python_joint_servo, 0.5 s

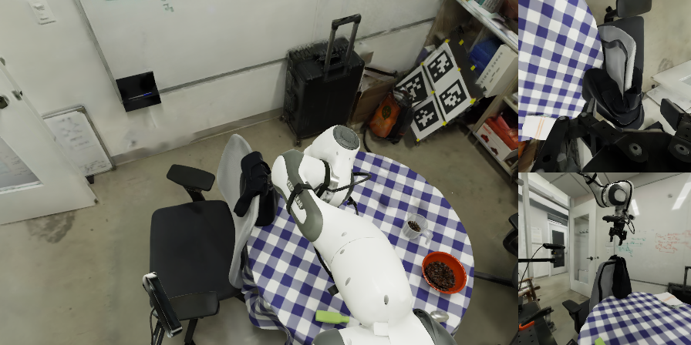R joints -6 5 3 -113 23 126 -6, 620 30 485, 19 32 -93, 14 93 35, 88. Camera 69 183 1453, 54 -8 -84, -14 -99 0
arm.servo_j([-0.102, 0.091, 0.044, -1.978, 0.410, 2.207, -0.097])
arm.gripper.move(0.088)

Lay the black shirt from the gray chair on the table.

arm.servo_j([-0.150, 0.301, 0.077, -1.822, 0.682, 2.224, -0.309])
